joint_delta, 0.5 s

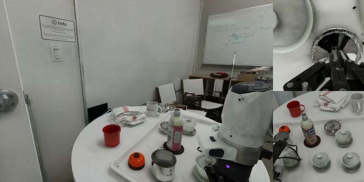R joints 24 39 1 -135 -16 174 -34, 408 228 33, 0 0 -100, -97 25 0, 3. Camera 425 611 435, 61 -75 -26, -77 -64 2

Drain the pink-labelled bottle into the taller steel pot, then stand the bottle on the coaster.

R501496500501502494503531
